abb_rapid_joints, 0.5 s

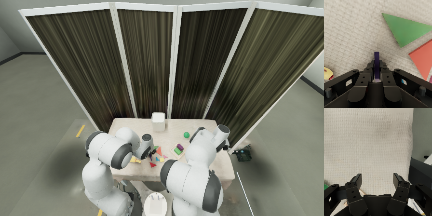R joints -63 -28 37 -158 23 132 1, 325 -423 193, 0 1 -100, -100 3 0, 61. L joints -27 12 -1 -155 0 167 -94, 356 67 22, 0 0 -100, 37 -93 0, 8. Camera -110 -56 1147, 69 2 -72, 2 -100 0
T_ROB_R: MoveAbsJ [-63.4,-28.0,37.3,-157.6,22.8,132.0,1.2], vmax, fine, tool0;
T_ROB_R: g_MoveTo 60.9;
T_ROB_L: MoveAbsJ [-26.8,12.0,-0.6,-155.1,0.3,167.0,-94.3], vmax, fine, tool0;
T_ROB_L: g_MoveTo 8.5;

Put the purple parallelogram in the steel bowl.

T_ROB_L: MoveAbsJ [-22.1,-1.9,2.7,-154.7,0.1,152.6,-86.0], vmax, fine, tool0;
T_ROB_L: g_MoveTo 0.2;
